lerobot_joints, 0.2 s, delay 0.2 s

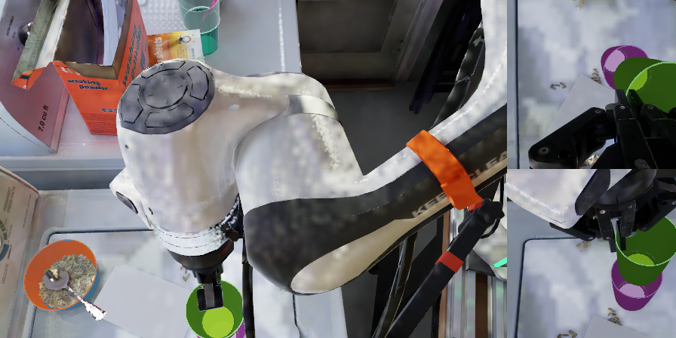R joints 18 1 11 -120 6 122 3, 476 280 202, -4 10 -99, -38 92 10, 3. Camera 385 426 800, 11 -47 -88, -97 -23 0
{"j1.pos": 17.5, "j2.pos": 1.0, "j3.pos": 10.9, "j4.pos": -120.2, "j5.pos": 5.6, "j6.pos": 122.4, "j7.pos": 2.5, "grip.pos": 4}

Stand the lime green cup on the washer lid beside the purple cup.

{"j1.pos": 17.5, "j2.pos": 1.7, "j3.pos": 10.8, "j4.pos": -118.9, "j5.pos": 5.7, "j6.pos": 121.7, "j7.pos": 2.4, "grip.pos": 0}
